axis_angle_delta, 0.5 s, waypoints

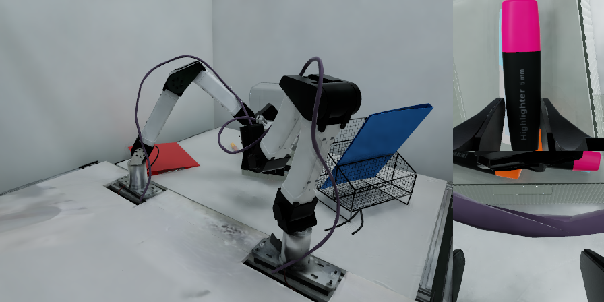R 233 -79 112, 92 29 -28, 30 -95 0, 83. L 382 -55 52, 38 -56 -73, -92 -14 -37, 23. Camera -548 -538 516, 72 58 -37, 63 -78 0

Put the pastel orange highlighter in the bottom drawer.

right position: 0.0 0.1 0.0; rotation: 0.56 0.50 0.66 0.2; gripper: 8.4
left position: -1.3 -0.1 2.6; rotation: -0.67 0.06 -0.74 1.3; gripper: 3.9
